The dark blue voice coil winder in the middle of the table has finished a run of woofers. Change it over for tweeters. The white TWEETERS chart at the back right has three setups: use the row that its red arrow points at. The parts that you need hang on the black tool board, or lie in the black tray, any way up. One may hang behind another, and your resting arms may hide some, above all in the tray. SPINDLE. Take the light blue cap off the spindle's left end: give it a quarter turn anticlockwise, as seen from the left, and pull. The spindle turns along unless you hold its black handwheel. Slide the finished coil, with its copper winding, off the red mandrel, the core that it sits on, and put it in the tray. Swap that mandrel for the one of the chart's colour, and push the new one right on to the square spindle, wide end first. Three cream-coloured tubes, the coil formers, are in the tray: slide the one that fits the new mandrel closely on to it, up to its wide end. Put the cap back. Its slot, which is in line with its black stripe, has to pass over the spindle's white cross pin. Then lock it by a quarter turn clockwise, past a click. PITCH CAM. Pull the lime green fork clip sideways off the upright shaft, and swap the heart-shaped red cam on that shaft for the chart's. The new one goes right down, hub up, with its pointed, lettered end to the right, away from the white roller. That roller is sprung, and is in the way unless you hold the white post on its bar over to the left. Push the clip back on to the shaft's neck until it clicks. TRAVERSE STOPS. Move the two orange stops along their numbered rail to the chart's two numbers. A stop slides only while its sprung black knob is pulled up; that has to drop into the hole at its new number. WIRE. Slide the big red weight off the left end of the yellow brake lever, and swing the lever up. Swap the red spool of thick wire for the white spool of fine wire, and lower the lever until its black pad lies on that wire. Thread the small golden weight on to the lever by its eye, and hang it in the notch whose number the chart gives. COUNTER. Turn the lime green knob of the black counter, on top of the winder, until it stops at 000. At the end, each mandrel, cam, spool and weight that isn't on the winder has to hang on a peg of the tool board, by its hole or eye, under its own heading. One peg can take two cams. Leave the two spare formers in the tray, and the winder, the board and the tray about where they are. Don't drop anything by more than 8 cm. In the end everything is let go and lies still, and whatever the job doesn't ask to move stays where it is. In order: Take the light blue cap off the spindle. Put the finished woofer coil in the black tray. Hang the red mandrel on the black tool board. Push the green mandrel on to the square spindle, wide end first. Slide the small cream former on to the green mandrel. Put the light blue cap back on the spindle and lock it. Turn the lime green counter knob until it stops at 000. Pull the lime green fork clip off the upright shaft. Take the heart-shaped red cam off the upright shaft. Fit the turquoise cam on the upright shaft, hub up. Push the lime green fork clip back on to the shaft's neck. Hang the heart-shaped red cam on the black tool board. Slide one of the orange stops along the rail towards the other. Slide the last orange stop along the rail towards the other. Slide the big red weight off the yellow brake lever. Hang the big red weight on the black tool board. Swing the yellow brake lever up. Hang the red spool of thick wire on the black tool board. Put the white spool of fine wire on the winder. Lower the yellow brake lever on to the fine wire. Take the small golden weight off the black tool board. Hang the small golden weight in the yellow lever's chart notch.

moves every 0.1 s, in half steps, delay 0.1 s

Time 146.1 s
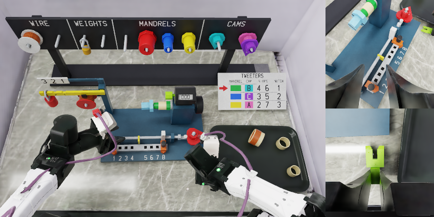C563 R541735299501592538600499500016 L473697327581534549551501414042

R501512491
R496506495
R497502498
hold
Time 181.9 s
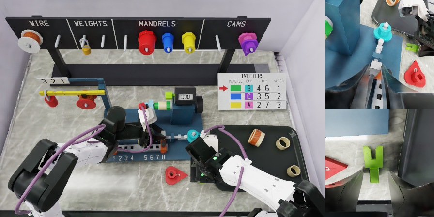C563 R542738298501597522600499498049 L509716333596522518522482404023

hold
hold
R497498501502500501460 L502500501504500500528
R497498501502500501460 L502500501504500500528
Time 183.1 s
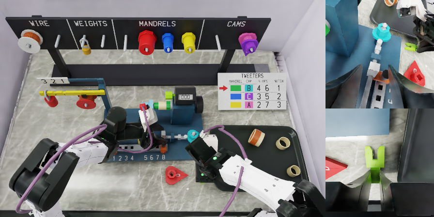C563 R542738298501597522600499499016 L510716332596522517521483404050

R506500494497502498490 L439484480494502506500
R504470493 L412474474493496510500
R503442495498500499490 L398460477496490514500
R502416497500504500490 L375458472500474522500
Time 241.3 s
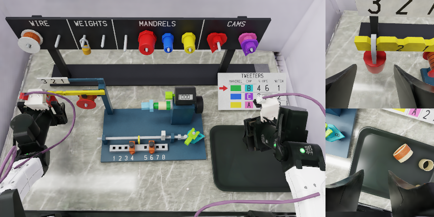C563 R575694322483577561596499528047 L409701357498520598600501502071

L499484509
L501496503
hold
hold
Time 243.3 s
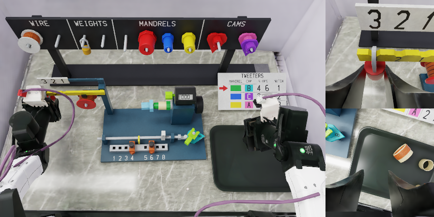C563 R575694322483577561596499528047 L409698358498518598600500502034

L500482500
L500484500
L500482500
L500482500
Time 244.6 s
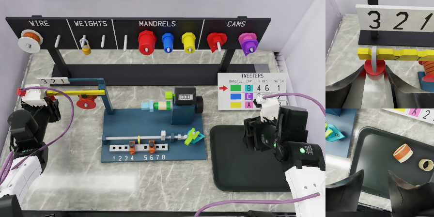C563 R575694322483577561596499528047 L409698357498521598600500502034

L500486504
L500486504
L500486504
L498488503
L500488504
L500488504
L498488503
L498488503
L498490503
L499494502
L499496502
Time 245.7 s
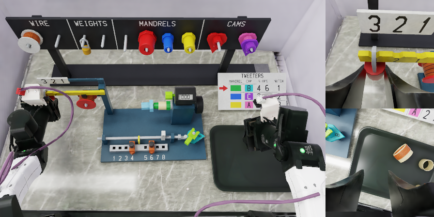C563 R575694322483577561596499528047 L409696358498519598600500502034

hold
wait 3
L484510499497504501490
L471516498496506502490
L458516499496508502490
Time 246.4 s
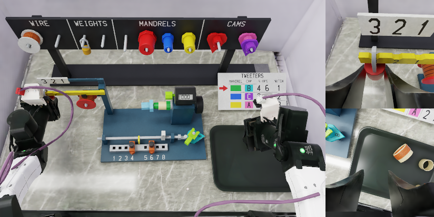C563 R575694322483577561596499528047 L409696358498518598600500502034

L452516500496508502490
L457512503501518506490
L461508506505526508490
L497554479505550508490
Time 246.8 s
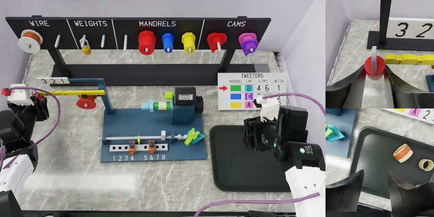C563 R575694322483577561596499528047 L399694357499516599600500501034

L534600451502572508490
L562642430497584505490
L579674415491590503490
L569662426492580502490
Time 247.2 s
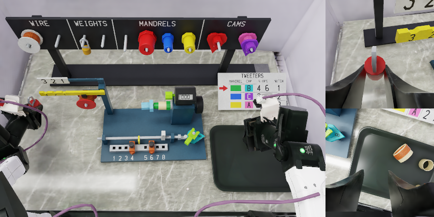C563 R575694322483577561596499528047 L397704353521514597598504478034

L555638438496568502490
L544616450498546499490
L538608456495530497490
L536586463493518493490
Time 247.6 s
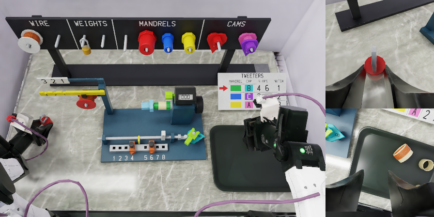C563 R575694322483577561596499528047 L400723347544516588589504455034

L534570465489512491490
L529546474489510491490
L526534481489510491490
L527534480488510490490
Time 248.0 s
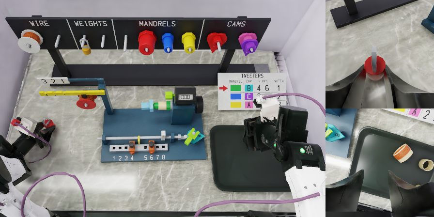C563 R575694322483577561596499528047 L400728348546515588588507453034

L527536480486508489490
L527536477486508489490
L527536477486508489490
L527536477486508489490
L527538477486508489490
L525536476486508489490
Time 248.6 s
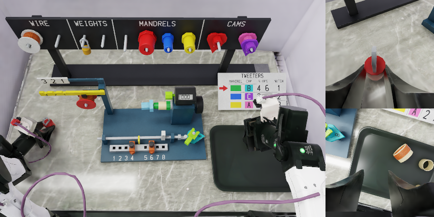C563 R575694322483577561596499528047 L400727348546515588588507453034

L524534477487508487490
L520528480488506490490
L515518484493504493490
L509510489496502495490
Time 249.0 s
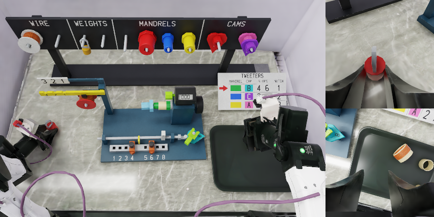C563 R575694322483577561596499528047 L403731346549517585587502450034

L505502496
hold
hold
hold
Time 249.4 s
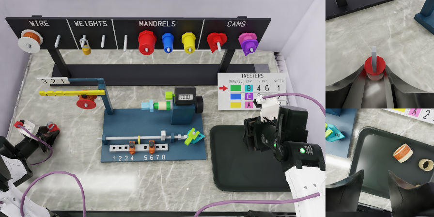C563 R575694322483577561596499528047 L404732345550518585586500449034

L499500502500498500540
L499500502500498500540
L499500502500498500539
L498504499497498498505
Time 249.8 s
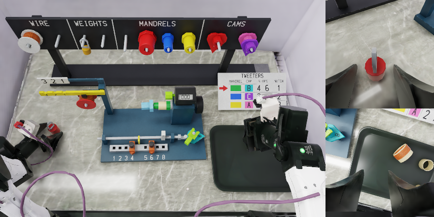C563 R575694322483577561596499528047 L404731345550517585586502449072

L499506497
L499508497495498497500
L499508497
L502508497495498497500
L502510497495498497500
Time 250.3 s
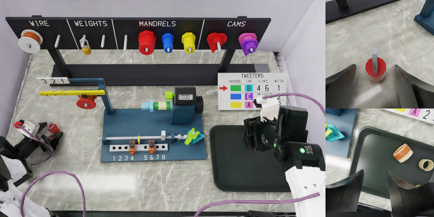C563 R575694322483577561596499528047 L403731345550516585586502449074

L501502487493500496500
L500492481492502495500
L489470469492498495500
L479444463495496497500
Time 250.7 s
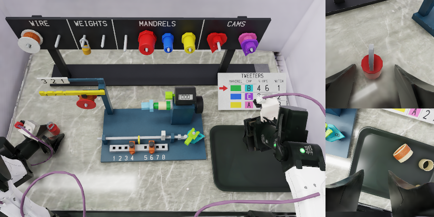C563 R575694322483577561596499528047 L405732343551519584586495449074

L469412470497478501500
L471400482493466500500
L483400494491450499500
L480406501492436497500
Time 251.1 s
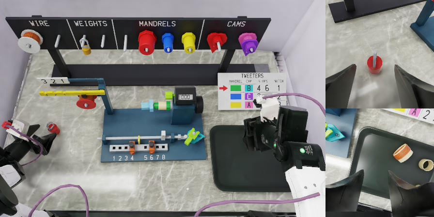C563 R575694322483577561596499528047 L401719340543519588590497457074

L484434502491428496500
L478458500490422493500
L471476498490420493500
L466484494492418495500
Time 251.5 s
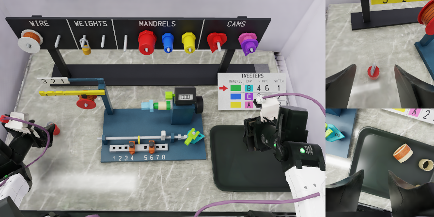C563 R575694322483577561596499528047 L403706340519520596598497482074

L463484491493416496500
L463480491496416500500
L462468492500414500500
L461458494504414500500
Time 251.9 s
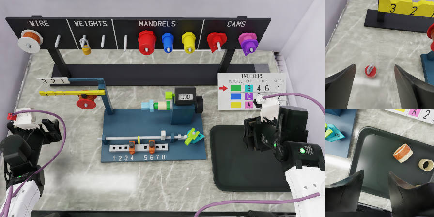C563 R575694322483577561596499528047 L405704340491525596599495511074

L461462494504414500500
L462460497506414502500
L466462497506414502500
L472474492504414500500
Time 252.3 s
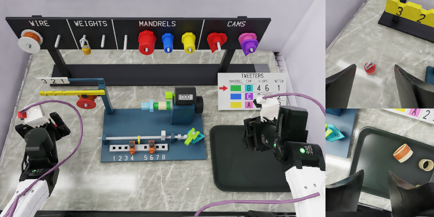C563 R575694322483577561596499528047 L407704340463528588592496540074

L475480486506416502500
L478484486508416503500
L482510488509418504500
L490532493511422505500
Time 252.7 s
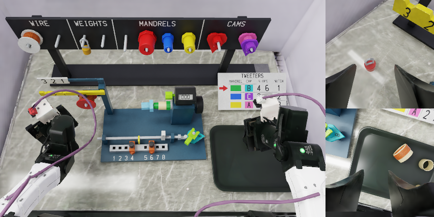C563 R575694322483577561596499528047 L409706341438531572575497566074

L493542500512436503500
L496538507513452501500
L477540502509468504500
L462548499501480506500
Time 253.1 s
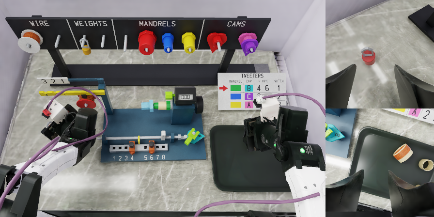C563 R575694322483577561596499528047 L411718342424534555558498582074

L461536494497486508500
L464520489499488509500
L476498494502492508500
L484488499505494508500
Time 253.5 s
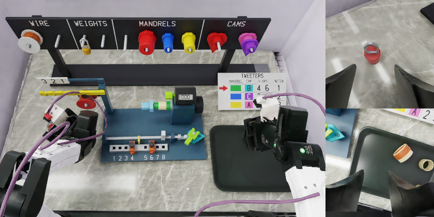C563 R575694322483577561596499528047 L408725341421535550554501584074

L484486499503494507500
L485486497502494508500
L483488496502494508500
L483488496502494508500
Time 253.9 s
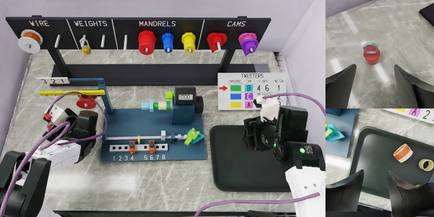C563 R575694322483577561596499528047 L408725341421535551554500584074

L484488495502494508500
L486490496501494506500
L491490496501494506500
L495494497
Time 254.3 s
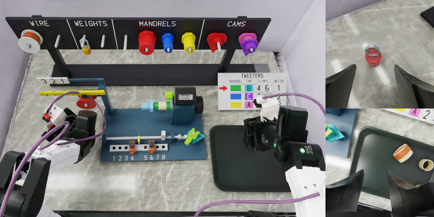C563 R575694322483577561596499528047 L407724341420533550553501585074

L498494499
hold
hold
hold
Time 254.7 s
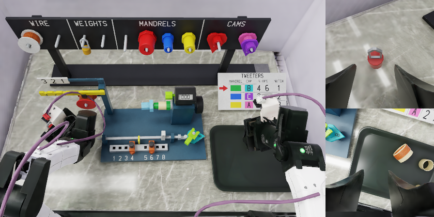C563 R575694322483577561596499528047 L406723340418531548551502586074

hold
hold
L502500504
L502498504
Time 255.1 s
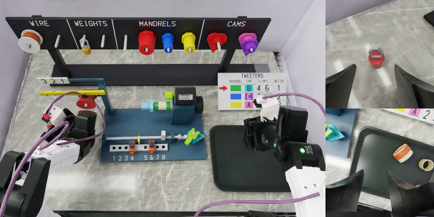C563 R575694322483577561596499528047 L406724340418531548551503586074

L501498506
L502498504
L502498504
L502500504
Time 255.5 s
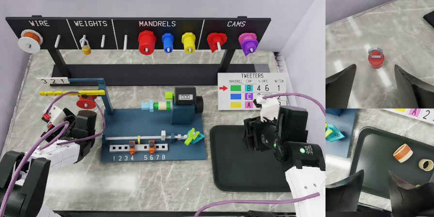C563 R575694322483577561596499528047 L406724340418531548551502586074

hold
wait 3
L494510513504502498500
L489518524508504498500
L481532526507504497500
